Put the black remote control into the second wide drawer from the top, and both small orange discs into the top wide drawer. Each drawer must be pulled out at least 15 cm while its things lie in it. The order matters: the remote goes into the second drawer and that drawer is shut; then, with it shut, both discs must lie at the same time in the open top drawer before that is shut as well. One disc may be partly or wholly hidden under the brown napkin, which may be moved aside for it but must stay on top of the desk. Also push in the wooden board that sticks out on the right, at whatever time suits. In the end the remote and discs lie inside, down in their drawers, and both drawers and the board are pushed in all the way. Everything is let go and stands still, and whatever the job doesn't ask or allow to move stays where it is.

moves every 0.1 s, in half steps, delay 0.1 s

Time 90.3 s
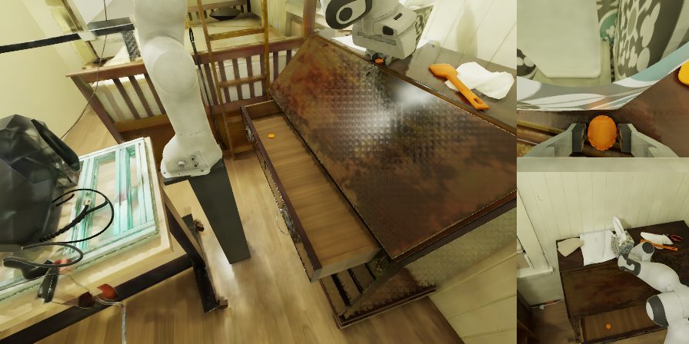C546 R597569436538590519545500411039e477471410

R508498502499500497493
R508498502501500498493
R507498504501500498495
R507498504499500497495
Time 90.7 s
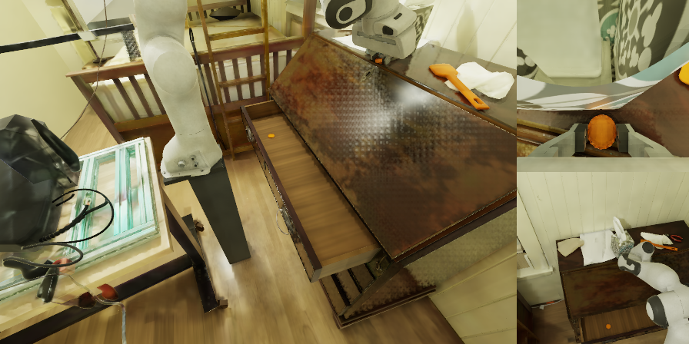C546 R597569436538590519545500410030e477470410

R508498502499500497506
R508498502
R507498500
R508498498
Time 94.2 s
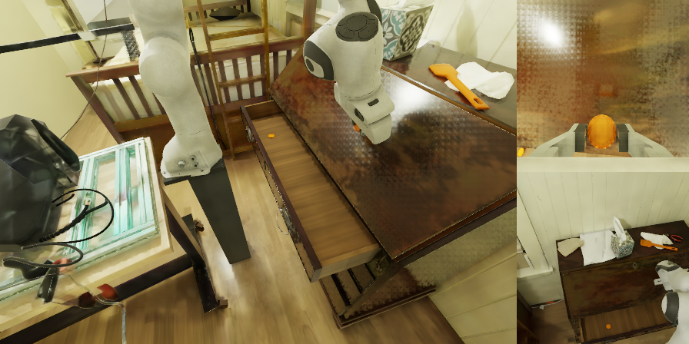C546 R564594377532592524527515405030e474467396

R357616490502500501500
R356614492
R373618488498500499500
R391624485
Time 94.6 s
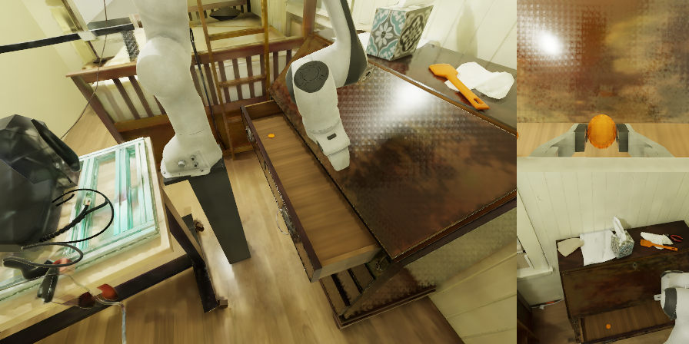C546 R542614374531592524524517404030e483472395

R430632485492498493500
R463640480487496490500
R498642476483496485500e619612507
R521642468479494485500e616626515
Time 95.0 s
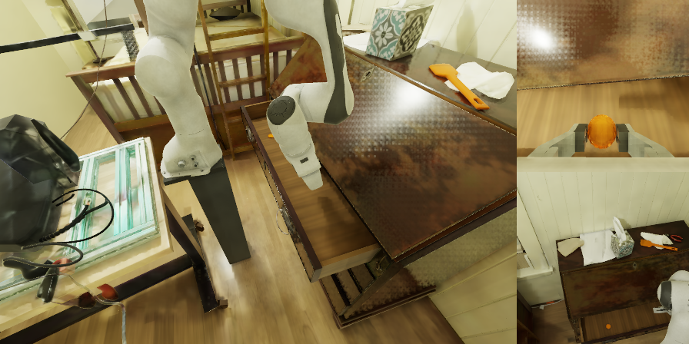C546 R532630373532593521524513404030e493480395

R534634466479494485500
R536624466480494486500
R531598472484496488500
R525572477487496490500
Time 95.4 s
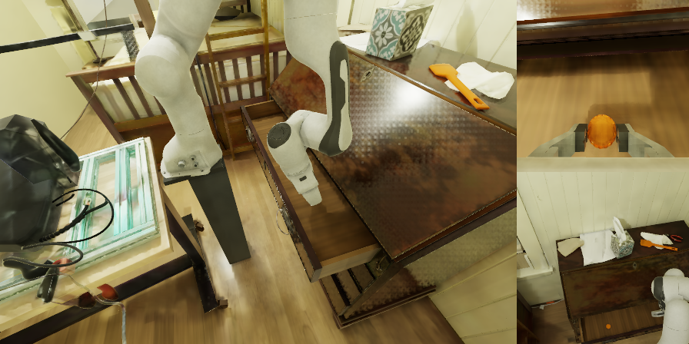C546 R534651369536592514525505403030e508497397

R523546485491496492500
R521530492493496491500
R518514492493498491500
R515504495493498491500
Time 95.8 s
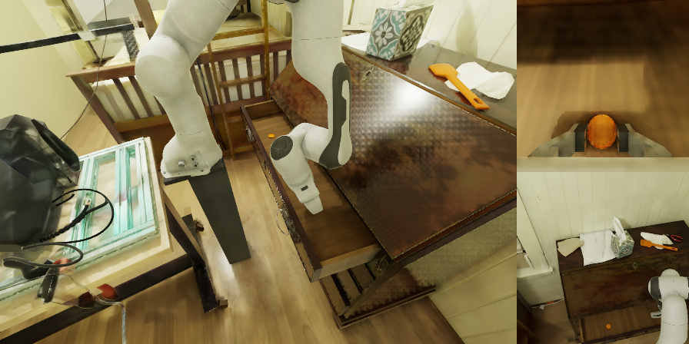C546 R535657368536593513526503403030e512505397

R512498495495498492500
R510494494495498492500
R510492494495498492518
R508492495495498492518
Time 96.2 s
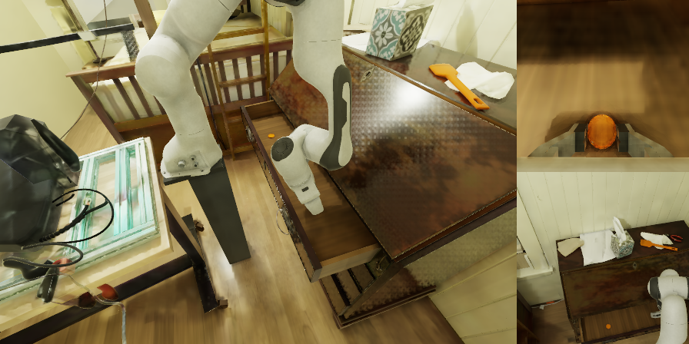C546 R536658368536592512526502403034e513506398

R506494497495498492514
R504496498499498495500
hold
R496498500
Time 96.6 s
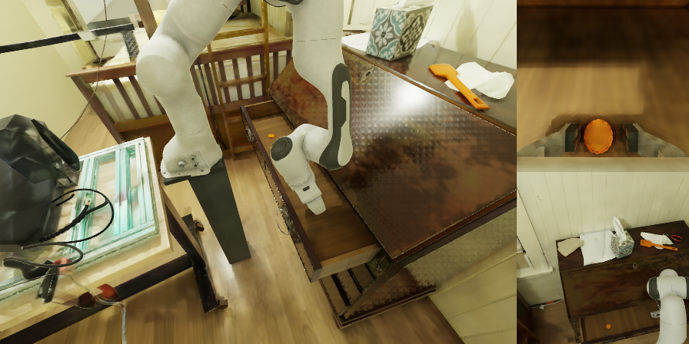C546 R538657367539591511527500404047e513506399

R493498500
R495498501e499500509
R496498502
hold
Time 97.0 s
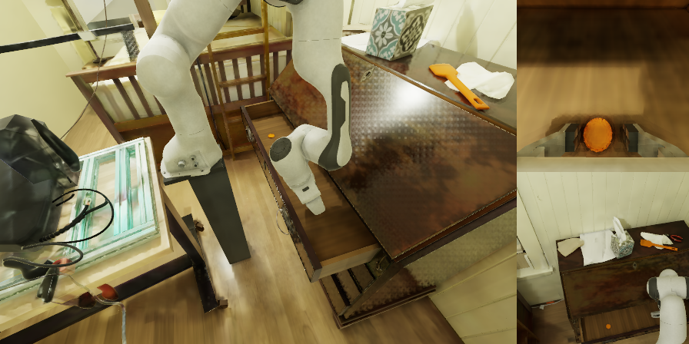C546 R537657367539591511527500404047e513506399

hold
hold
hold
hold
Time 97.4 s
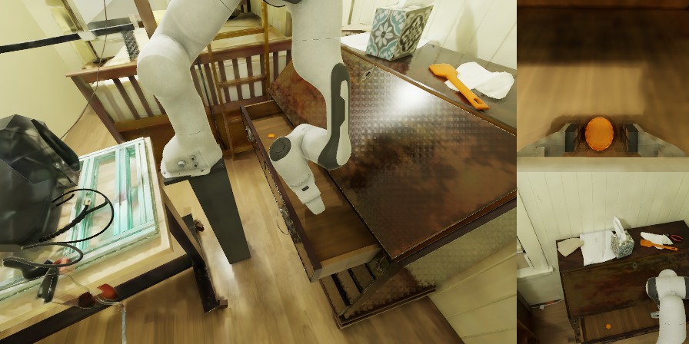C546 R537657367539591511527500404047e513506400

hold
R494476499
R488452497
R477412496
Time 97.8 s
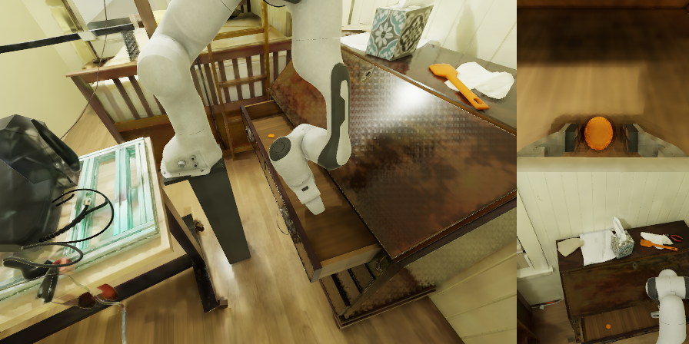C546 R536657367539591510526500403047e511503400

R470374496
R451346492
R433332488
R401356483512500495495
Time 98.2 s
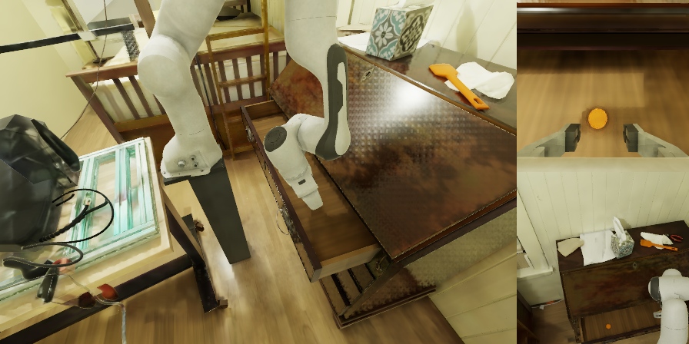C546 R532642364539592510526500403047e504492398

R375386480523500493495
R355422475531500490493
R349448469535500488493
R369478474533502487493e454474420
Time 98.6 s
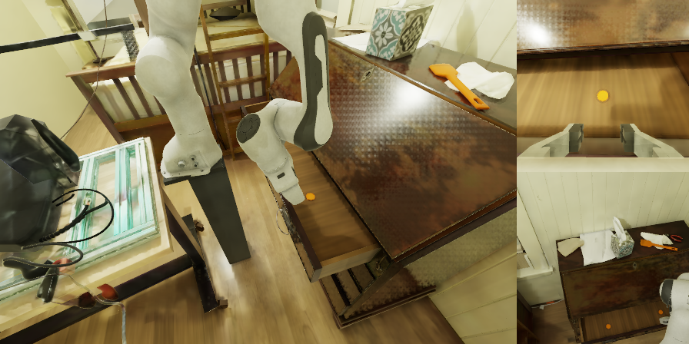C546 R513630360540589521526511404028e492479389

R393502481530502485493
R436544495520500482495
R466584503513498482495
R487614506509496484507
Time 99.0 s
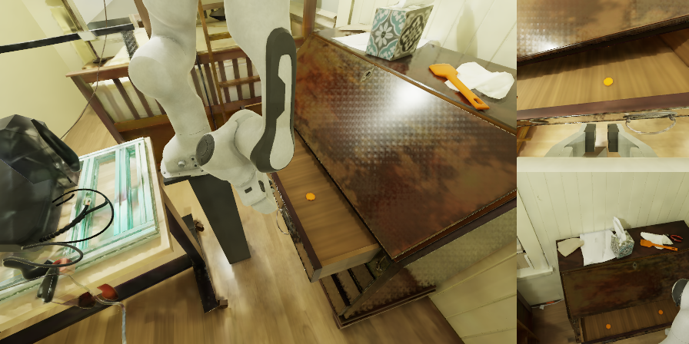C546 R500630359548582531523522405018e490479380

R499634506505496487500
R518618506503496490500
R530596504501494494505
R537564501498494496500
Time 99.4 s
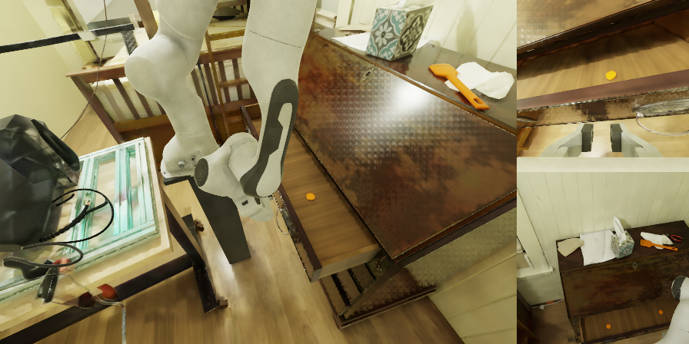C546 R500645362554577535524526406019e503494375

R542538499498496496500
R542522499495498497500
R539512500
R543510502
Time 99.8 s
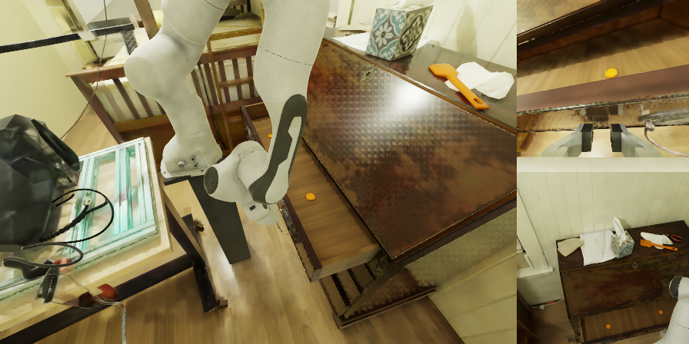C546 R504649363555576535525526407019e506499375

R550510506
R570510511492498498500
R589508515488498493500
R617506522479498488500
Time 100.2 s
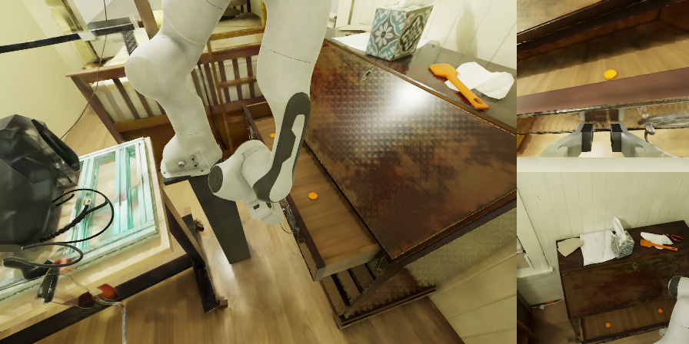C546 R509649364556576534525524406019e507499378

R639504528472498481500
R646502532467498478500
R646502532467498478500
R624502526472496484500
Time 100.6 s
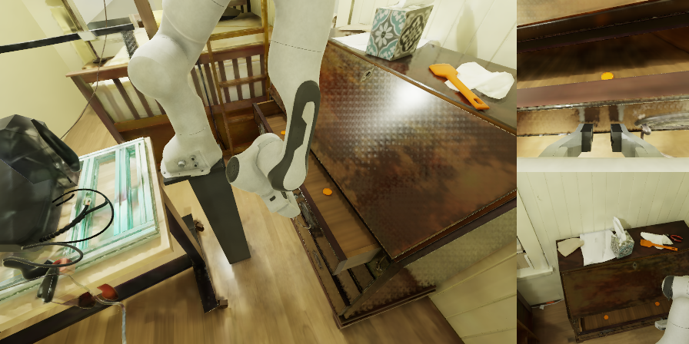C546 R526649368564573524525509404019e508499384

R603502521480496491500
R581504515487496495500
R571504514491498499500
R559506509493498500500
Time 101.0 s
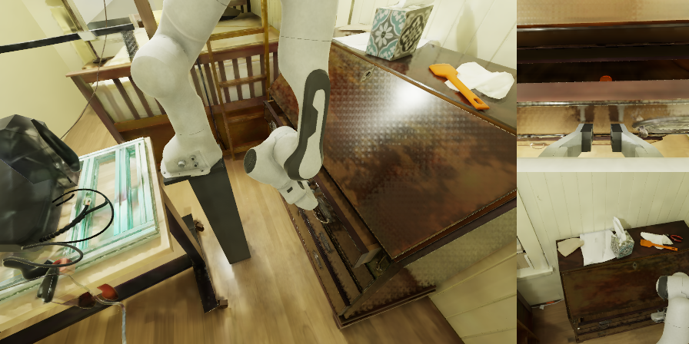C546 R537649371567572520526503403019e509499390

R555506509495498501500
R549506508
R545506506
R541506505
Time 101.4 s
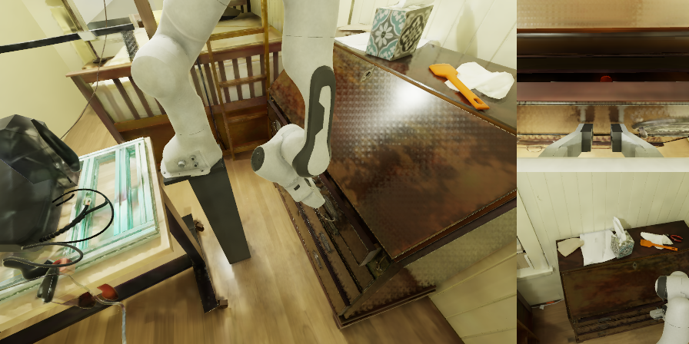C546 R542649372567572520527501404019e509499391

R539506504
R537506503
R536506505
R535506504
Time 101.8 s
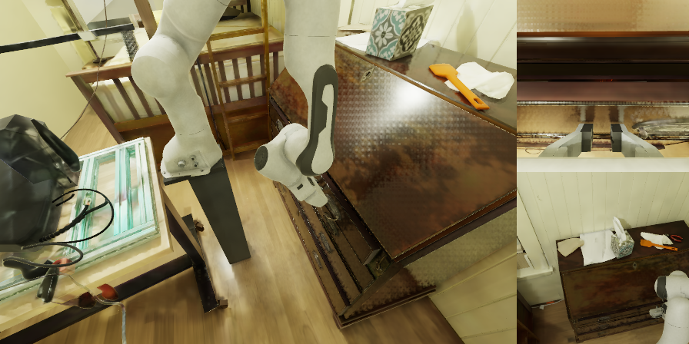C546 R544649373567572520528501404019e509500391

R533506503
R531506502
R531506502
R530506501
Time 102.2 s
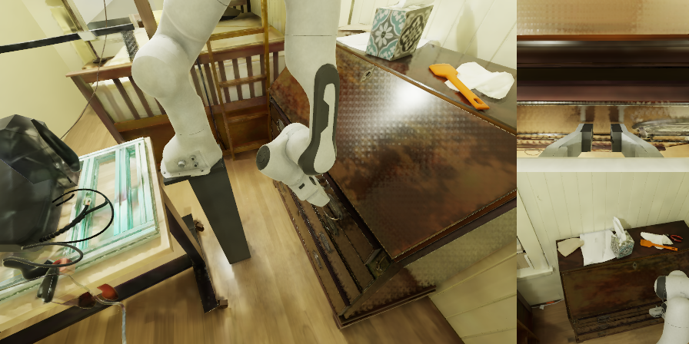C546 R545649373567572520528501404019e509500391

R530506501
R531506502
R531506502
R528506503
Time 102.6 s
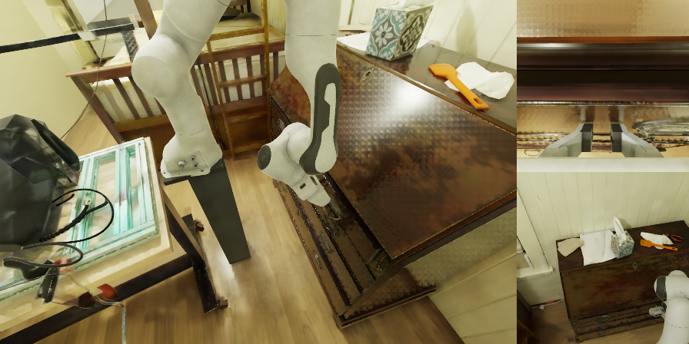C546 R546649373567572520528501404019e509500392

R527506502
R525506501
R525506501
R525506501
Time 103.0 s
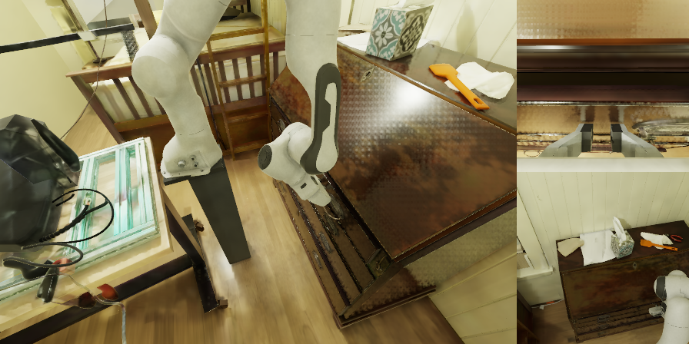C546 R546649373567572520528501404019e510500392

R522506502
R517504498
R506504497
R505504496
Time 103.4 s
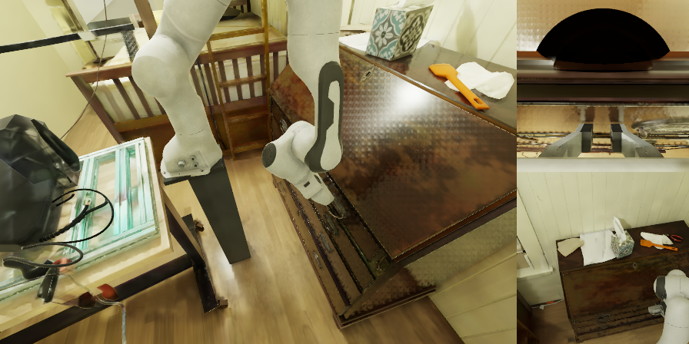C546 R549649374566573519527500404019e510500392

R505504496
R505504496
R504504498
R505502499
R505502499
R505502499
R505502499
R505502499
R505502499
R485502494
R466500487
R438488480501500494526
R410476475502500492525
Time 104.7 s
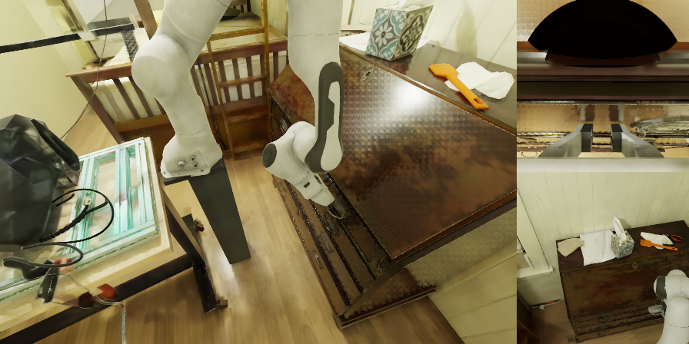C546 R548650373566573518526500403030e510500391

R388462474503498488537
R375450475503496488521
R389444484503496488525
R405440493503494488509
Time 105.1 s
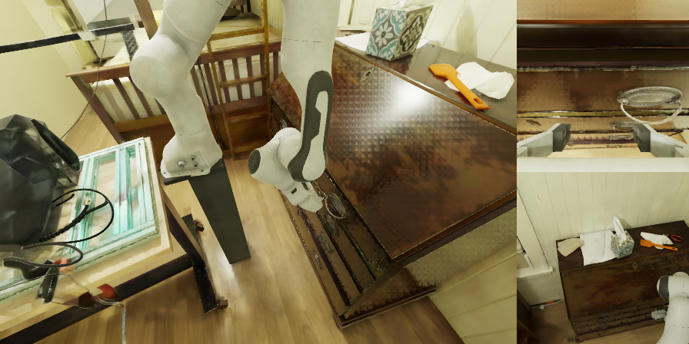C546 R536649367569570517524500403071e509499387

R432446504502494489507
R451454513502494492500
R463462515501494494500
R469466517503492495500
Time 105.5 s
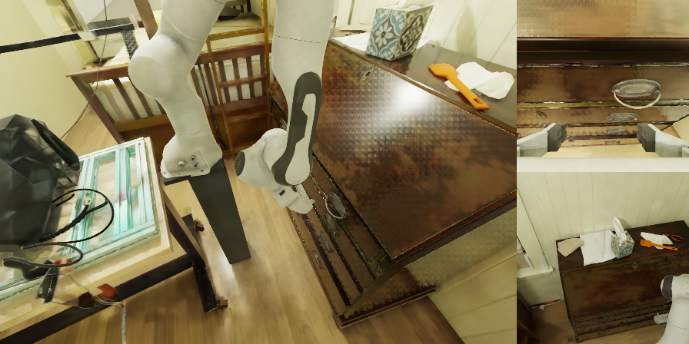C546 R532646365571569517524500403078e507497385

R469470517503492495500
R468470516502494497500
R468474511
R472482509
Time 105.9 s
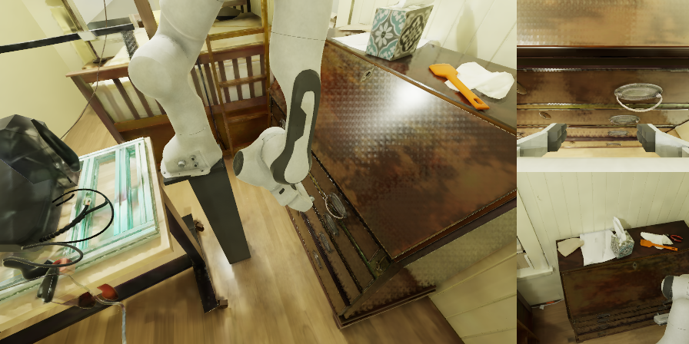C546 R530644367571567519526500404078e506495385

R478488506
R486496504
R496502500
R501506498
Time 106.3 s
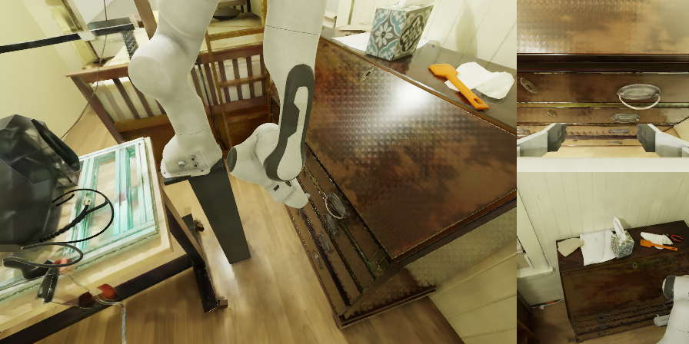C546 R528641368571567520527500404078e504493384

R504508498
R504508498
R504508498
R504508498
R504508498
R504508498
R501508498
R501508498
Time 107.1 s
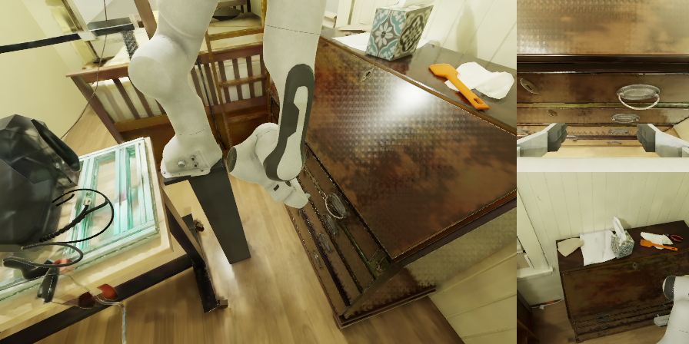C546 R528641368572567519526500404078e504493384

R500506500
R500504500
hold
hold
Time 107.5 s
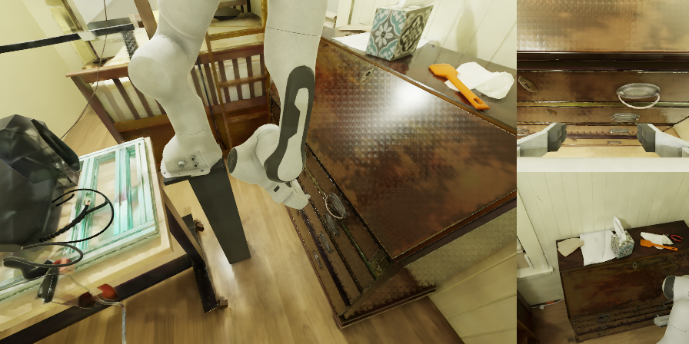C546 R528642367571567519527500404078e504493384

hold
hold
hold
hold
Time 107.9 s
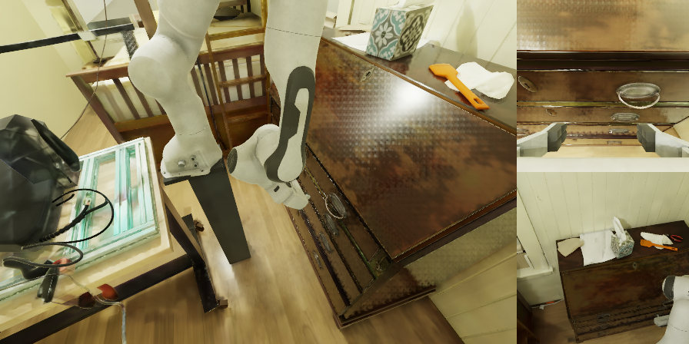C546 R528642367571567519527500404078e505493384

hold
hold
hold
hold
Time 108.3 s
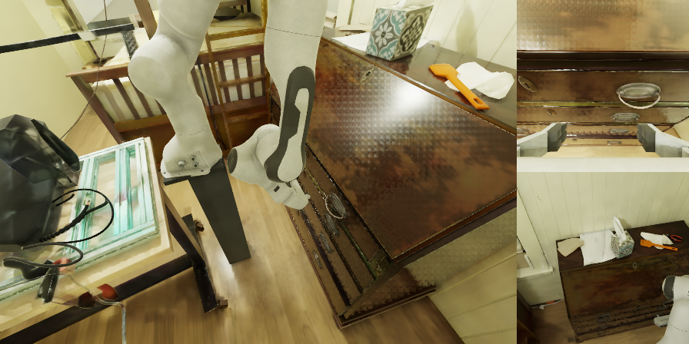C546 R528642367571567520527500404078e505493384

hold
hold
hold
hold
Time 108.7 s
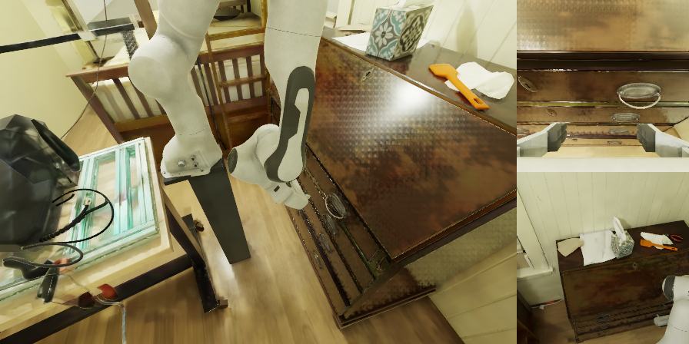C546 R528642367571567520527500404078e505493384

done
